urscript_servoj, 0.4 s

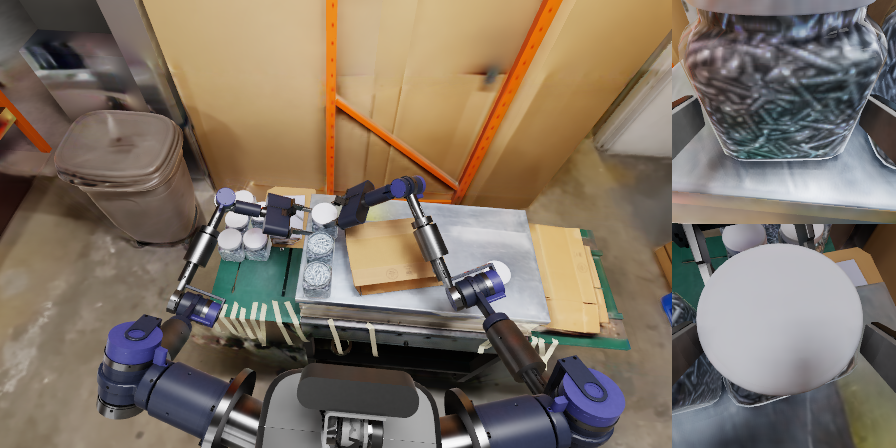R joints 158 -92 -103 -44 46 82 -47, 630 90 282, 14 65 -74, 98 -20 1, 90. L joints 46 77 -83 -58 -82 76 72, 630 163 221, 8 -94 -34, -100 -8 0, 90. Camera -89 31 1360, 53 3 -85, 9 -100 2
servoj([2.7656, -1.6070, -1.8047, -0.7765, 0.7993, 1.4382, -0.8177]) # right
rq_move(1) # right
servoj([0.7984, 1.3395, -1.4556, -1.0191, -1.4316, 1.3338, 1.2564]) # left
rq_move(1) # left

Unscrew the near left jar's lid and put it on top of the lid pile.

servoj([2.8551, -1.6097, -1.7874, -0.5858, 0.8701, 1.4716, -1.0331]) # right
rq_move(117) # right
rq_move(119) # left
